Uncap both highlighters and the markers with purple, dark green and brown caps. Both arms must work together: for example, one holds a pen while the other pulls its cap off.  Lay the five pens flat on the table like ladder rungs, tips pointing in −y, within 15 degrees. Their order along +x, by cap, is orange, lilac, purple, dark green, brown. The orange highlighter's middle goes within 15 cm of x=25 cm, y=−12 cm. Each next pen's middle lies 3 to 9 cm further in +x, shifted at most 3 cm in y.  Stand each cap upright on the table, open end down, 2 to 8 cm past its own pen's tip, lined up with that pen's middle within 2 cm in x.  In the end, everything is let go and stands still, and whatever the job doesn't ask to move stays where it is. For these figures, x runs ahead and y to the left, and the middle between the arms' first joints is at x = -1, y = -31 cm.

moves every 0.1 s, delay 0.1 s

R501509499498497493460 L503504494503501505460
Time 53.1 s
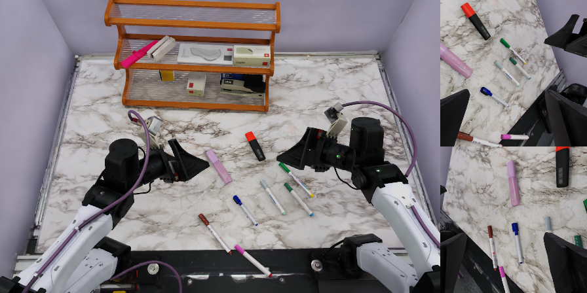C561 R545697349428544554565569531085 L486693344576527559555425463084

R503518498496494485460 L506508488506503509460
R504525498494491479460 L508510483509504513462
R503522499495488476477 L508511481511504516488
R504520499497487475481 L505515483512503518493
R505520499497487474492 L504517485512502519500
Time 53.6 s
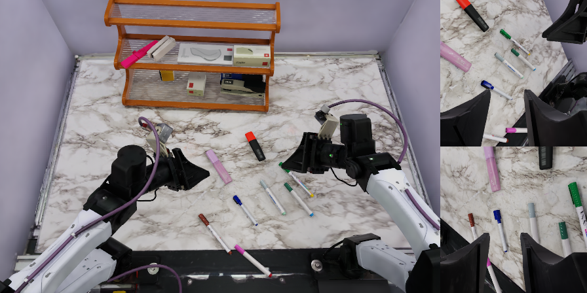C561 R546708348436565541577556531029 L491695336577532556561436453040

R506522498497487473500 L502518487513501519500
R507523498496487473500 L502517487513501519500
R508523499496487473500 L501516488513501519500
R509522500496487473500 L501516489513500519500
R508521500496487473500 L500515490514500519500
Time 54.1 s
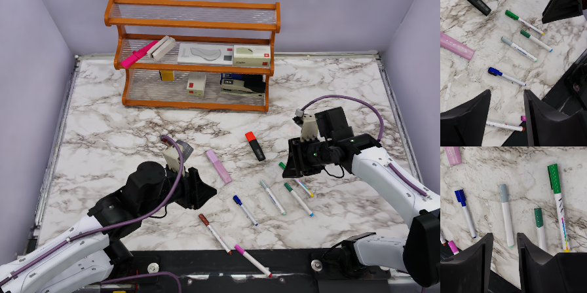C561 R548718347453584527585535538029 L494701329574540554568454442040

R508521501496487474500 L501513490514500518500
R507512502499490481500 L498509497511498514500
R507510502499491482500 L498508499510498513500
R506507502499492484500 L498506500510498512500
R503508503499492484500 L500504498510499511500
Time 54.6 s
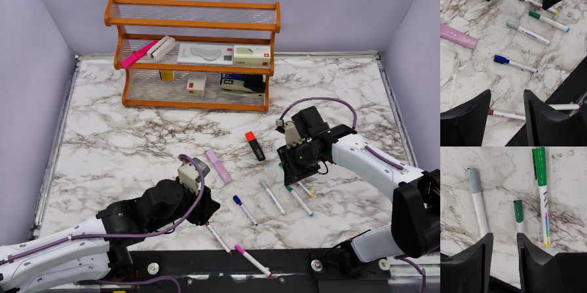C561 R551726346473595517587516547029 L496706323568546557572473436040

R502505503499494488500 L501500499508500508500
R502503503499495490500 L500498502507498506500
R501501504500495491500 L500496503507498505500
R499501505499494491500 L502495501507499505500
R499503503499494490500 L503494500507500504500
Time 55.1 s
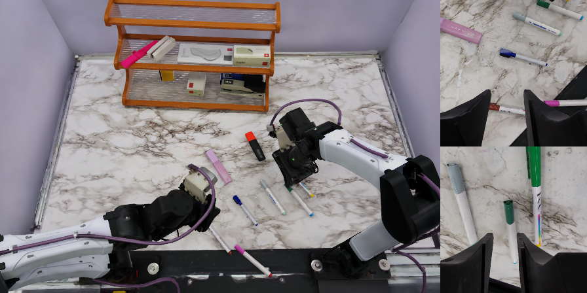C561 R552730346485598513586506551029 L496709321565549558573483433040

R500503502498494490500 L503494501506500504500
R500502502499495491500 L503492502506500503500
R500499502500496494500 L502491503505499502500
R499496503501497496500 L502490503504499501500
R498494503501497498500 L502489504504499500500
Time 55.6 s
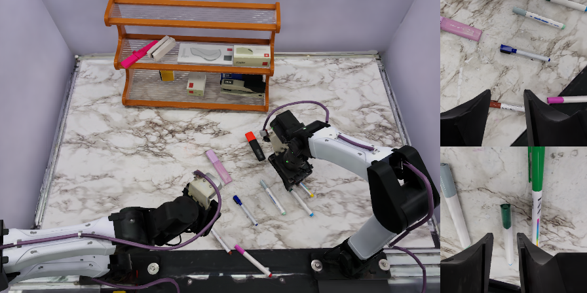C561 R552733345493599510584501554029 L497710320563550559573489432040

R498494503 L502489504503499500500
R497494502 L502490504503500500500
R497494502 L502490504503500499500
R497495502 L502491503
R498497501 L501495502
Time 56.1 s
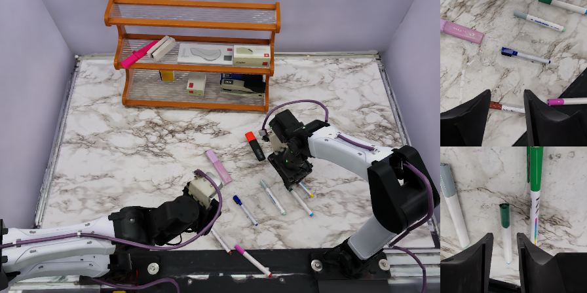C561 R552731346493599511583500556029 L497708320563550560573490432040

L501496501
L501497501
L501498500
L501498500
L501498500
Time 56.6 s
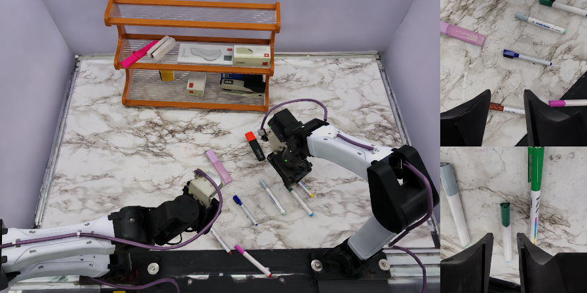C561 R552731346494599510583499557029 L497707321563548561573491432040

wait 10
R500507501498500499500
R499512502496500498500
R499513502496500497500
R499513502496500498500
R500510502497500498500
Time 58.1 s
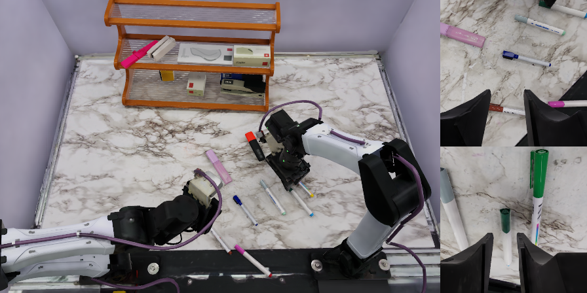C561 R552735346497600505582500557029 L497707321563548561573490432040

R499509503
R499508502498500499500
R500508502498501499500
R500508502498501499500
R500508502498501499500
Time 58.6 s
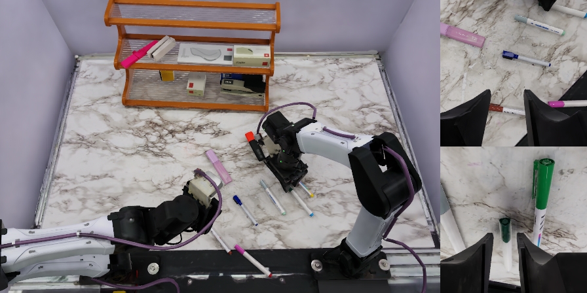C561 R552738346499600502582500557029 L497707321563548561573490432040

R500506501
R500503501
hold
hold
hold
R500500501500500500471
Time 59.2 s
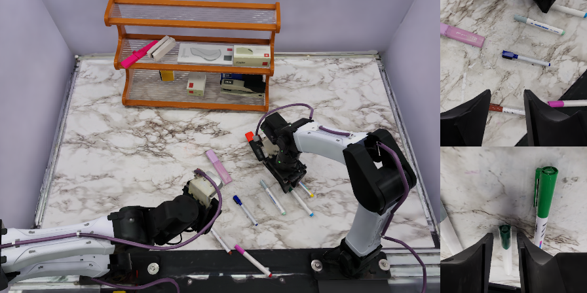C561 R552740346500600501582500557024 L497707321563548561573490432040

R501500501500500500471
R501500501500500500482
R501500500500500500490
R501500500499500500490
R501500500500500500490
R500494501502500501490
R500489502503500502490
R500478502507500504490
R500468503510500506490
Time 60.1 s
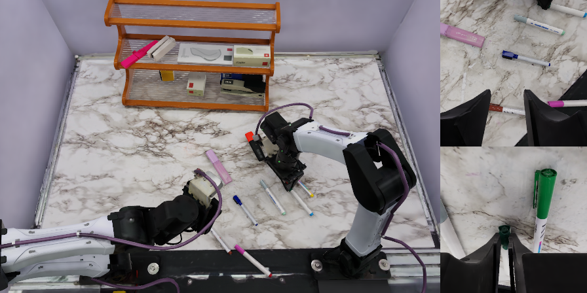C561 R551738347498600503582500557011 L497707321563548561573490432040

R496460501511505508490
R495461496507510509490
R493468491503516510490 L499501500
R490473488501520512490
R483474489501523515490 L499501500500499501500
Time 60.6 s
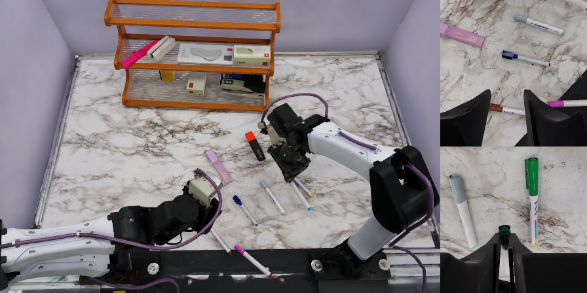C561 R548726348489598516588503547011 L497707321563548561573490432040

R479473490502525517490
R475477488502526518490
R472481487502526518490
R469486486502525519490 L499502500
R468489486502525519490 L498502500
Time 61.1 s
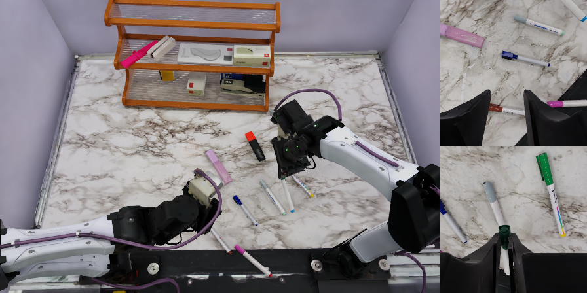C561 R541717346477594526596517521011 L497707320563548561573490432040

R467491488502526519490 L498502501
R466490490503526519490 L498502501
R466491493504527519490 L498502501
R468492495504528519490 L498502501501500501500
R470492497505529519490 L498502500
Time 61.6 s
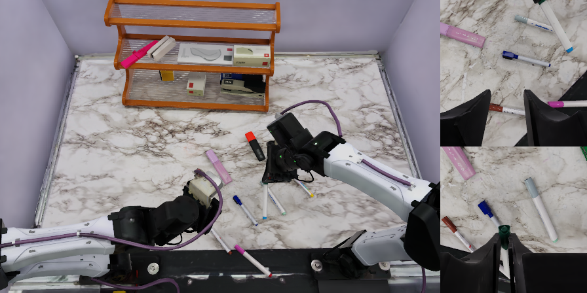C561 R530714341468588534594534499011 L497707321562548561573491433040

R470492498505529519490
R470491499506529519490
R470490500506529519490
R471490501507530519490 L501504501
R473490502507529518490 L503506503
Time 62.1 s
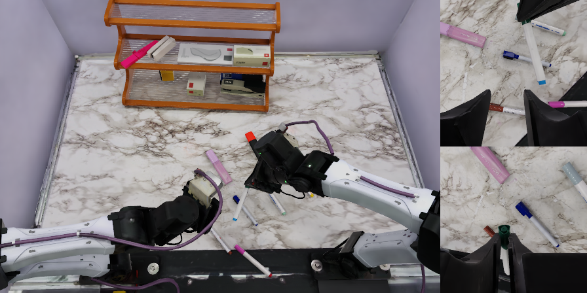C561 R518713337464581547583551476011 L497707321562548561573491433040

R483492505506524514490 L503507503
R492494508504517510490 L506512505
R500498509503512506490 L508515507
R502501506502508504490 L508514507
R502502503502505502490 L508512507
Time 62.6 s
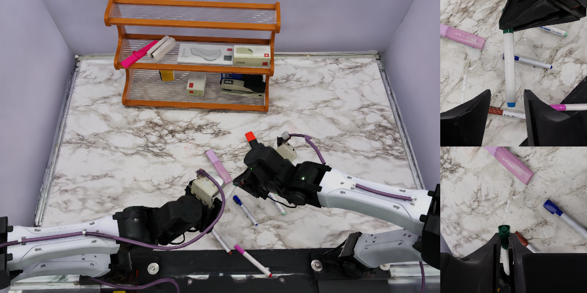C561 R513710338465575556571560464011 L499710322561549562574492433040

R502503502502504502490 L508508505
R502503501 L508508505
L508510504
R499498499 L508511504
R499496499 L507511504
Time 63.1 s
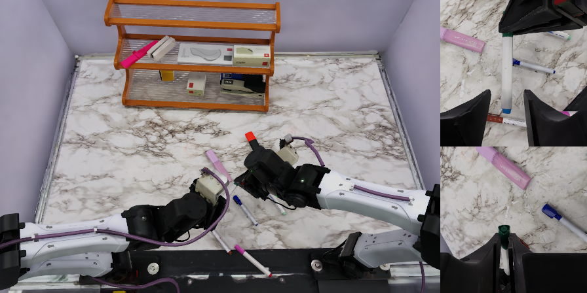C561 R514711339467574558569561462011 L501712324562548562574492433040

R499497499 L506508504
L504506502
L503504501
R501502499 L502505500
L501506500
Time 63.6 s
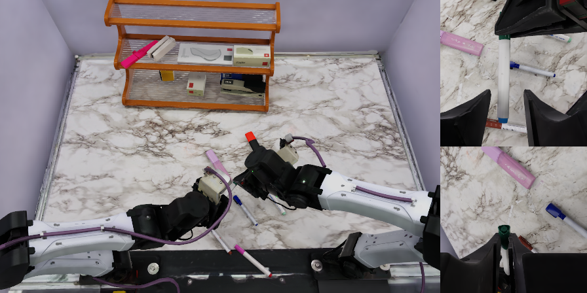C561 R513710339466573559568563463011 L502712325562548562574491433040

L501506500
L500506500
L501503500
hold
hold
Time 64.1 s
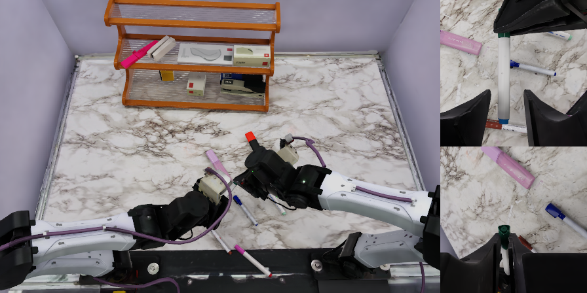C561 R514710339466573559568563463011 L502714325563548561572491432040

hold
hold
hold
L497500501500499501485
L496500503500499501485
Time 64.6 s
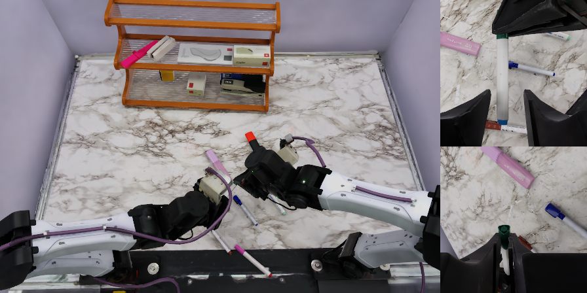C561 R514710339466573559568563463011 L502714325563548561572491432031

L496500503500499501463
L496500502500499501473
L498500499500500500484
L498500499500500500489
L498500499500500500489
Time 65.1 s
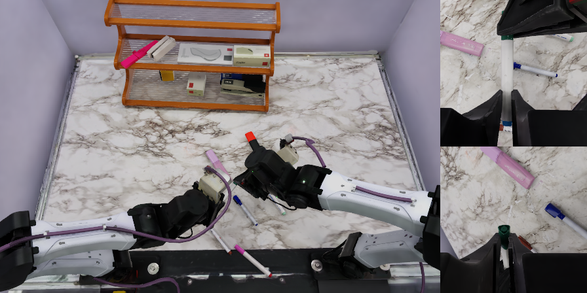C561 R514710339466573559568562463011 L502714326563548561573491432012

L498500499500500500489
R500500500499499499516 L498500499
R500500500500499499516 L498500499
R500500500500500499514
hold
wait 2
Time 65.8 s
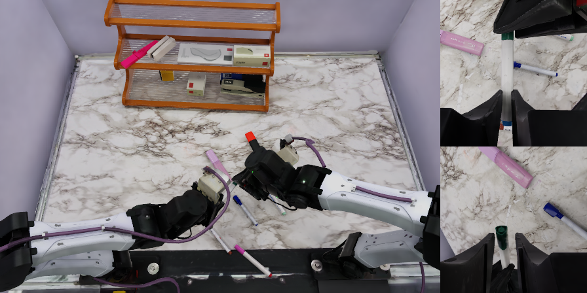C561 R514711338466574558569562462026 L501714326563548561573491432012

R499499501
R493498499502498503517 L493500500501505500490
R487498496504496506517 L485501499502511499490
R479498493506494509513 L475502499503518498490
R474499490508492512500 L471503496504524498490
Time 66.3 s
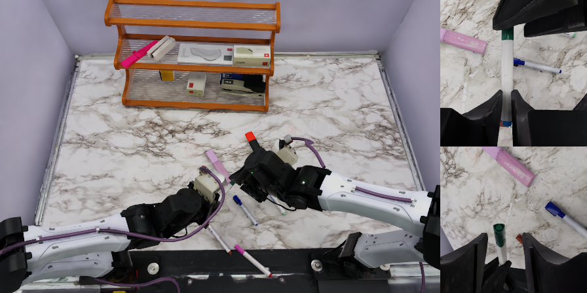C561 R511711337462571559569565466042 L495714328567545559569491429012

R471497490509492514500 L473504493505529498490
R468494492510492516500 L476507488504533499490
R466491493511492518500 L479509484504537500490
R466491493511492518500 L481509481503539499490
R467491493511492518500 L484507478504541498490
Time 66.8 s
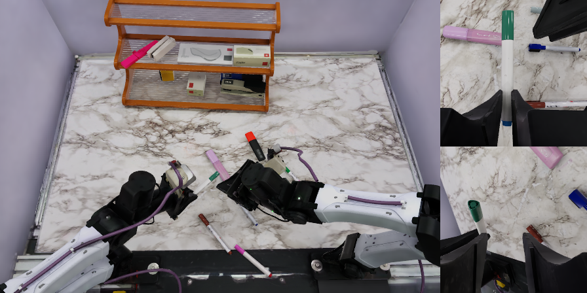C561 R503713332448561559563575478042 L481715332578541548554495416012

R468489494511492518500 L488504477504541496490
R474487496509494515500 L496500477503536495490
R477487496508494514500 L500491481504532493490
R479486496507495513500 L500487485506528492490
R481489495506495512500 L498487489506524492490
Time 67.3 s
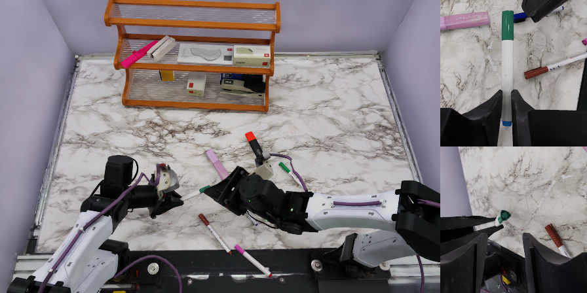C561 R495712330436548560553584490042 L474719328588542521525496403012

R484492494505495510500 L497489490504520492490
R487492495505495509500 L500491488502517492490
R488492495505495509500 L500490488502515492490
R488493494504495509500 L500488490502514492490
R488494493504495509500 L498489492501513492490
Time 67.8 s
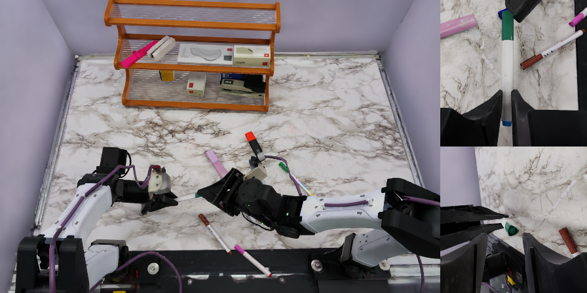C561 R491712329431541560548588495042 L471720328591541506507500400012

R490494493503495508500 L500489492500510492490
R493493494503496506500 L502488492499506492490
R495492496502497505500 L505487492499504492490
R496493496501497504500 L506486495498501492490
R497494496501498504500 L506487498497500492490
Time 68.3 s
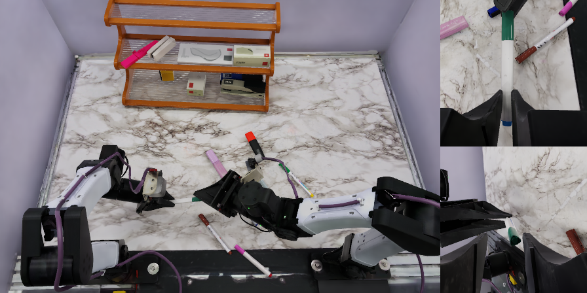C561 R489711329429537560545589498042 L470720326591541499498503400012

R497495496501498504500 L506487498496499492490
R498496497501498503500 L505489499496499493490
R499498498 L504492499497499495490
L502496499498500497490
L501498499
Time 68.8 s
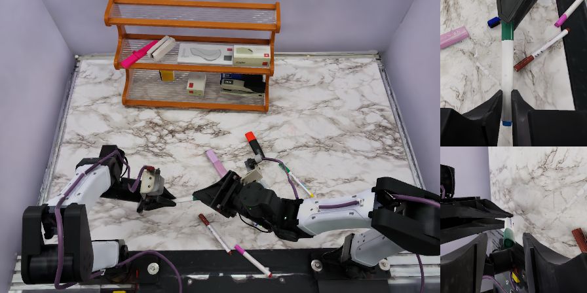C561 R488710328426534558542591500042 L471717326594534499498500400012

hold
hold
hold
hold
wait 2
R501501501500501500460
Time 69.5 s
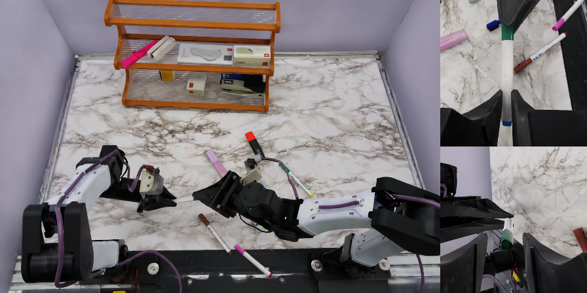C561 R488710327426534558542591500042 L471717326594534498498500400012

R501501501500501500460
R501501500500500500470
R500500501500500500490
R500500500500500500490
R500500501500500500490
R506497500
R511495500
R520490500
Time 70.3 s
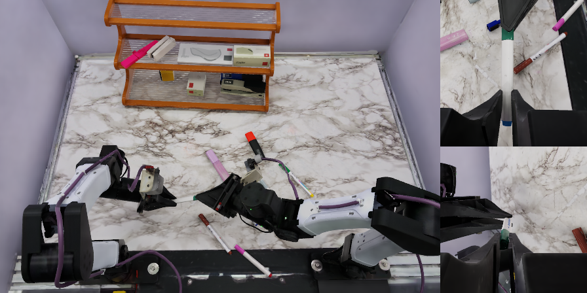C561 R488710327426534558542591500011 L471716326594533498498499400012

R526487499
R529488500 L498504502
R520492500 L498503502
R515497499
R513502499498499496490
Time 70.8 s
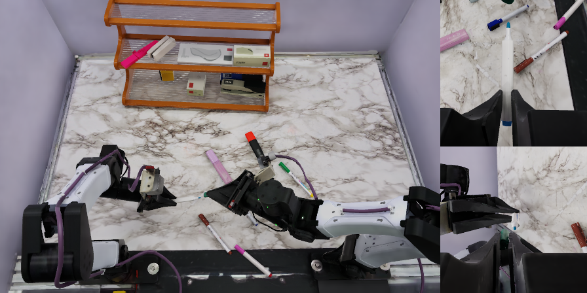C561 R496704327425531559539592501011 L471717326594535498498501400012

R514502499498500497490
R513497500
R512497499
R512498500
R512498500
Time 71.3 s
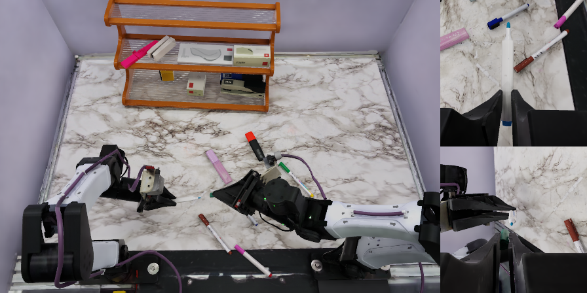C561 R500704327426533558540591500011 L471717326594535498498501400012

R510498500
R507500499
R504501499
R503503499
R503502499
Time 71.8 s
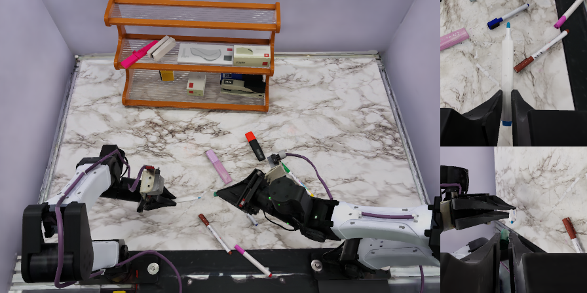C561 R501703327426533558541591500011 L471717326594535498498501400012

R503501500
R502500500
hold
hold
hold
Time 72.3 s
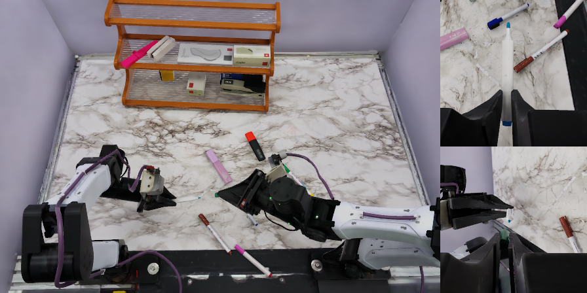C561 R502703327426535558542591499011 L471717326594535498498501400012

hold
hold
R495502509502498494490 L496501507499499502490
R490505517503496489490 L491503515499499504490
R484509527504494482490 L486505525499499506490
R477508531505492479490 L482510530499500509490
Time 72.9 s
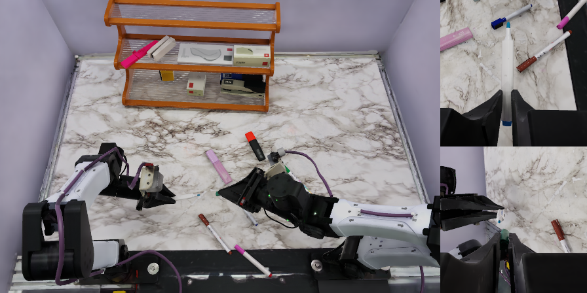C561 R502706331429541558550586501011 L470716330594535500500500400012

R475508531505491477490 L480513530500501511490
R477511531505490476490 L478514529501502512490
R479515530505490474490 L478514529501502512490
R481517531505490474490 L477515529501502512490
R482518531505490473490 L478515528500502513490
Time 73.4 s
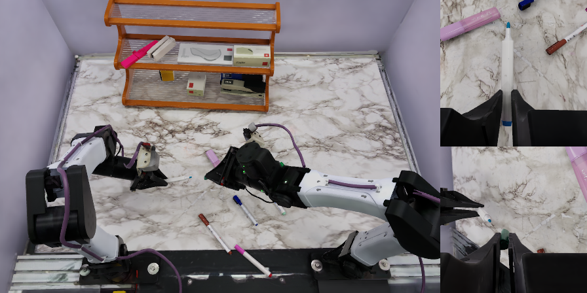C561 R492711346439558554574566512011 L462719345589545502502500400012

R483517531504490473490 L478515528500502513490
R484517532504490472490 L477515528500502513490
R485517532505491472490 L477515528499501513490
R487520532505491472490 L476517528499501513490
R490522532505492471490 L477517528498501513490
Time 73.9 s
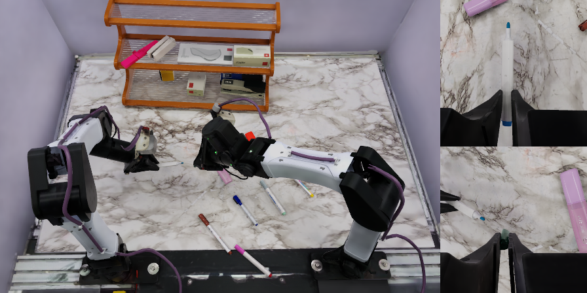C561 R483715357450570550586545524011 L455721357584555503502502400012

R492524533506493470490 L477520527498501512490
R493525533506494470490 L477522527497501512490
R497528528506494471490 L479526521497500512490
R501528522505495473490 L482527516497500511490
R506525515504496477490 L486525510498500510490
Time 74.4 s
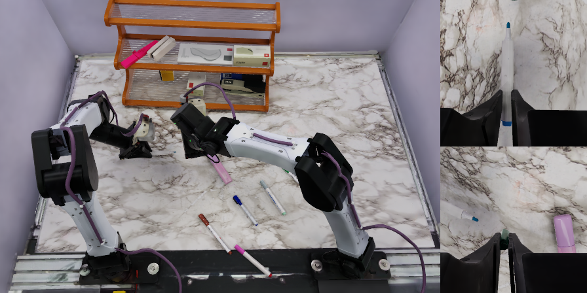C561 R477724369467580551592516535011 L449727367578563502502501400012

R507521510504498483490 L489523509499500509490
R506517506503500488490 L491522508500501507490
R504514504503501492490 L493521506500501506490
R500511504503501495490 L495520504500501505490
R499508504503501497490 L496516504501501505490
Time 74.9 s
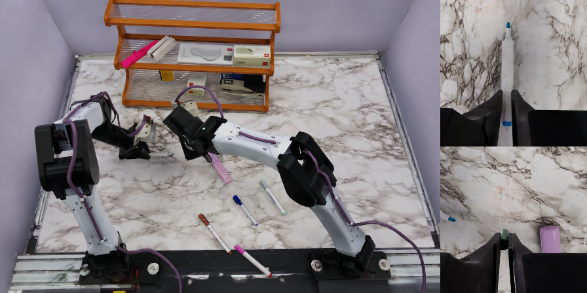C561 R479731371477583550593503538011 L447732369575567502503499400012

R498508503503501498490 L497516502500501505490
R498509503503501498490 L498518500499501504490
R498512503503501498490 L498520498499501504490
R498514503503502498490 L499520496498501503490
R499514502503502498490 L499518495498502503490
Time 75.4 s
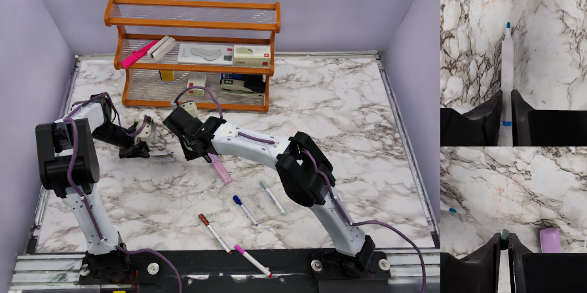C561 R478731371476583551592503538011 L446734370574568504504502400012

R500514501502502497490 L499516495498502503490
R501513500502502497490 L499514495498502503490
R500511501502502497490 L499513495498502503490
R500510501502502498490 L499513495498502503490
R500510501502502498490 L500513495498502503490
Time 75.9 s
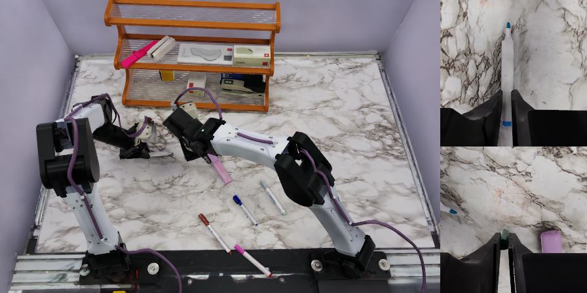C561 R479732372477583551593502538011 L446735371573568504504502400012

R500509500 L500512495498501503490
R500506499 L500508496
R499503498 L500503499
R498500497
R498499498
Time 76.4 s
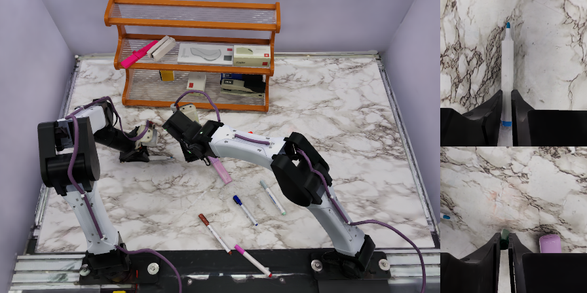C561 R479735372479582553593500537011 L445738369571570502503500400012

hold
hold
hold
hold
R501502500 L500500500
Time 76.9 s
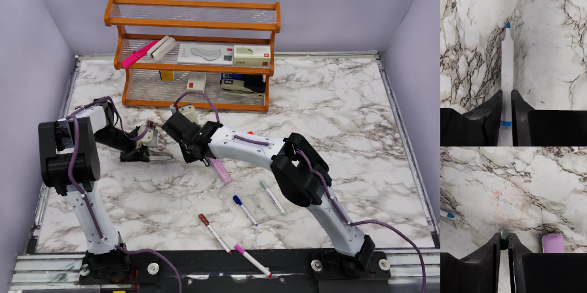C561 R479735372479582553593500537011 L446738369571570502503500400012

R501504500
R501504500500500500530 L500501500500500499519
R500502501500500500530 L500501500500500499519
R499500501500500500527 L500501500500500499517
hold
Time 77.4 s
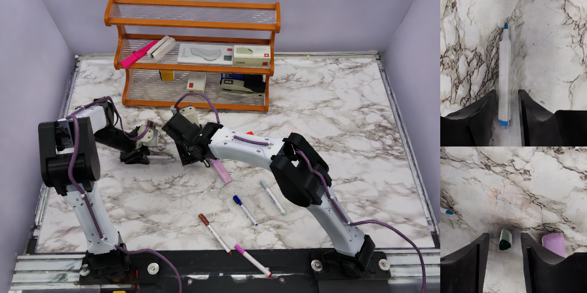C561 R479736371479582553593500537040 L446738369571570502503500400029

hold
hold
hold
R497493504501500502500 L501495501502501500500
R495487506502500503500 L502488503504501500500
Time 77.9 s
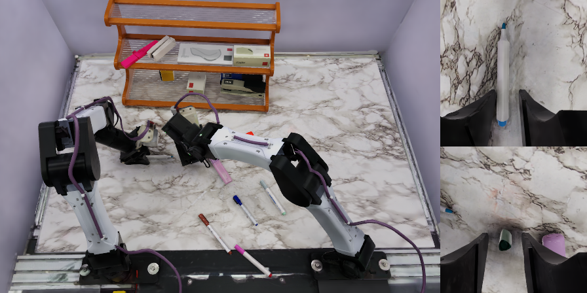C561 R479737371480583552593500537040 L446738369571570502503499400029

R495476507503499505500 L502478503507501500500
R494465507504499506500 L501468504510500501500
R499456502501498504500 L501463504510499500510
R504447497498496503500 L501461504509497499510
R511446485495494501487 L501465502505496498508
R517450474493492500487 L502469499502495497500
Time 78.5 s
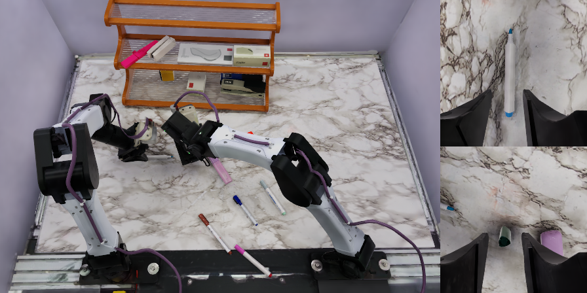C561 R480732370480584551593500537037 L446731370571570508504508400039

R522459465491491499490 L504469498500494496500
R525472458489491497500 L504467499501493496500
R527485452487490494500 L506466498502493496500
R525491448487489493500 L508466497502493496500
R523493446487489494500 L511469494502493496500
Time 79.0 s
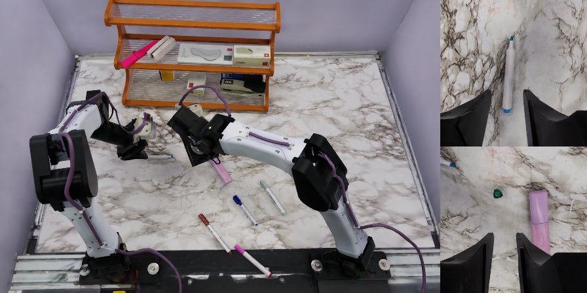C561 R487725359481589541590500543028 L446724370571569512510507401039

R523491446487489495500 L514473491501493495500
R520489447487489496500 L515477490501493495500
R517490448487490496500 L517479491501493495500
R514494448487490496500 L517481493503493495500
R513498446487490495500 L517482494503493496500
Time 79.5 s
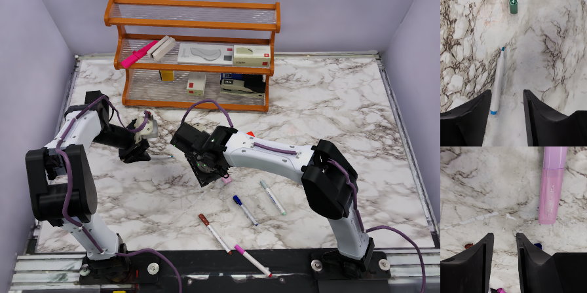C561 R493726341485595526585499552028 L451719363573567515519502402039

R510502446486491495500 L517483495504493496500
R507501448487492496500 L516483497504494496500
R505498461489495497500 L512485500505495496500
R505500465490496497500 L509486502505496497500
R505501469490497497500 L509487502505496497500
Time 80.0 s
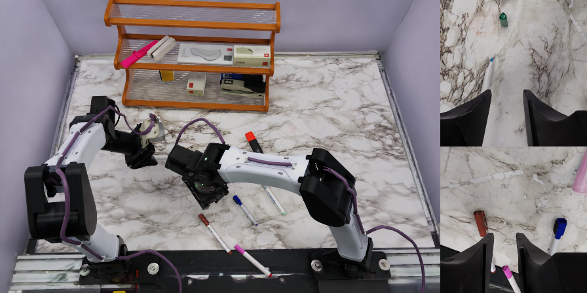C561 R493729328488598516581500559028 L455718361573566519524502403039

R504503470490497497500 L509487502505497497500
R504505471491497496500 L508487502505497497500
R505506474491497496500 L507486503505498498500
R506507477492497495500 L506487503505498498500
R506506480492498496500 L506487503505498498500
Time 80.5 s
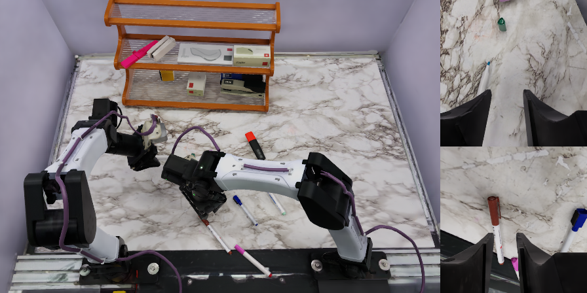C561 R492730322489599511579502562028 L457717359573565521527501404039

R506504481492498496500 L505488502505498498500
R505503481492498496500 L505488503505498498500
R504503481493498496500 L506488503505499498500
R504502483493498497500 L505488503506499499500
R503499486494499498500 L504489504506500499500
